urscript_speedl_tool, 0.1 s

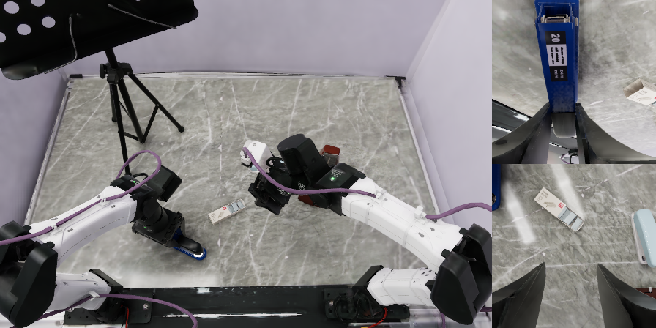R 55 789 414, -66 67 33, 38 -8 92, 55. L -153 900 335, 8 100 6, 42 -9 90, 25. Camera 952, 2 85 53, 100 -2 0

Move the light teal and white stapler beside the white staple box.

speedl(in_tool([-0.028, 0.146, 0.023, 0.00, -0.28, -0.09]), a=5) # right
rq_move(93) # right
speedl(in_tool([-0.008, 0.004, -0.001, 0.01, 0.00, 0.03]), a=5) # left
rq_move(202) # left
